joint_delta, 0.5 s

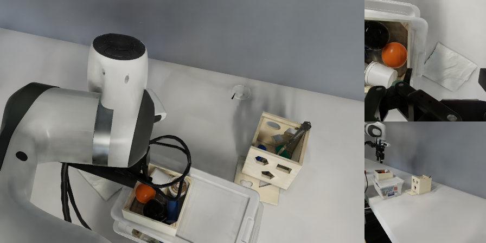R joints 11 -21 13 -130 17 109 15, 386 234 257, -9 19 -98, -2 98 20, 88. Camera 146 -2 869, 53 16 -83, 28 -96 -1

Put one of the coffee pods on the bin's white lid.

R465434455453501515499484
